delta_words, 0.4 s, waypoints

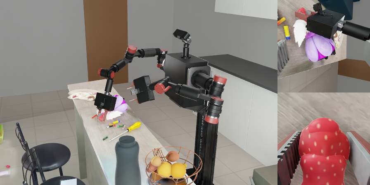R -245 809 1723, -23 92 -31, -81 0 59, 38. L -48 594 1594, -67 46 58, -23 -88 43, 70. Camera 837, 0 34 94, 100 0 0

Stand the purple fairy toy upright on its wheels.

R right 34 up 134 away 45 tipnear 19 tipleft 14 close 6 L right 0 open 1
